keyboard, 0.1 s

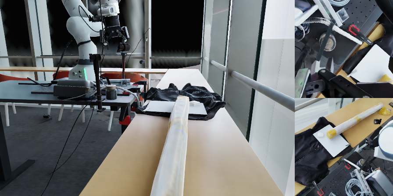R -164 6 1116, 10 98 15, 85 -17 50, 88. Camera 325, 0 24 97, 100 0 0

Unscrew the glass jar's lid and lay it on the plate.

> a2 f6 s2 e4 j1
